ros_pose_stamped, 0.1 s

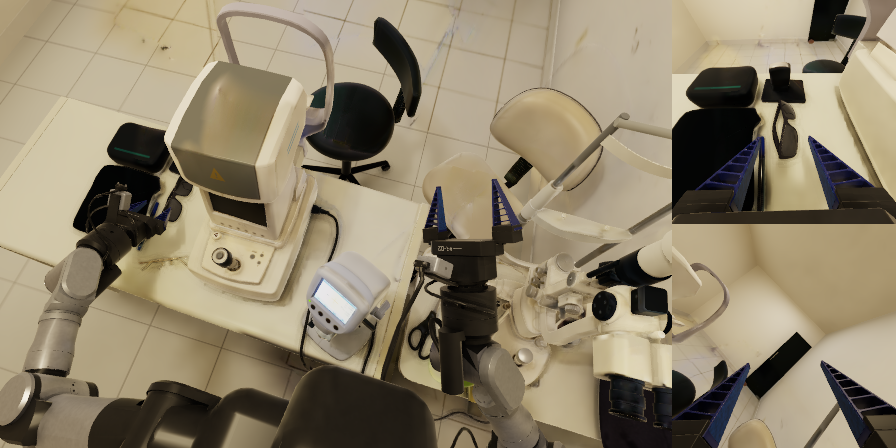R 474 -108 459, 84 36 40, -8 -66 75, 102. L 413 592 79, 85 0 -53, 0 -100 0, 71. Camera 139 11 1028, 35 10 -93, 28 -96 0
right_pose: {position: {x: 0.4742, y: -0.1085, z: 0.4589}, orientation: {x: 0.423, y: 0.345, z: 0.805, w: 0.230}}
right_gripper: {position: 0.1024}
left_pose: {position: {x: 0.4132, y: 0.5923, z: 0.0793}, orientation: {x: 0.875, y: -0.001, z: 0.484, w: 0.001}}
left_gripper: {position: 0.0707}

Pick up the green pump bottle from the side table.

right_pose: {position: {x: 0.4716, y: -0.1153, z: 0.4384}, orientation: {x: 0.438, y: 0.344, z: 0.803, w: 0.212}}
right_gripper: {position: 0.1034}
left_gripper: {position: 0.0708}
